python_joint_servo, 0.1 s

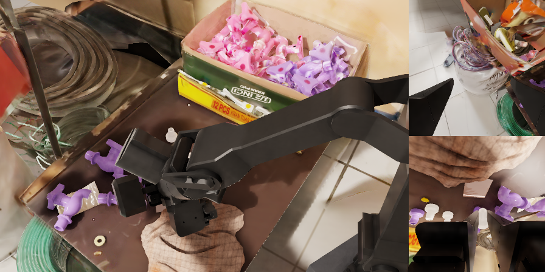R joints 45 98 54 -19 22 -132, 313 -86 54, 57 4 -82, 10 99 12, 10. L joints 0 70 75 -44 1 -1, 352 308 297, 78 -1 -63, 0 -100 2, 86. Camera -49 43 655, 54 -32 -78, -51 -86 0
right.servo_j([0.788, 1.708, 0.939, -0.324, 0.386, -2.306])
right.gripper.move(0.010)
left.servo_j([0.002, 1.215, 1.301, -0.767, 0.017, -0.010])
left.gripper.move(0.086)

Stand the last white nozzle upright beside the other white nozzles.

right.servo_j([0.753, 1.591, 0.805, -0.207, 0.373, -1.934])
right.gripper.move(0.005)
